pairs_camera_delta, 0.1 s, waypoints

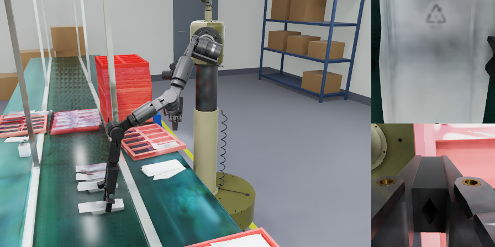R -68 30 2120, -3 100 6, -89 1 -46, 0. L -347 364 1453, -19 94 27, -32 -32 89, 74. Base. Camera 849, 0 -94 -34

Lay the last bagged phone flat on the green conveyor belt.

R: position x=+0 y=+0 z=-1 rotation rx=-0.1 ry=-0.1 rz=+0.1 | L: position x=+1 y=+0 z=+0 rotation rx=+0.0 ry=+0.3 rz=-0.7 grip=+2 | base forward=+0 left=+0 turn_left=+0.0
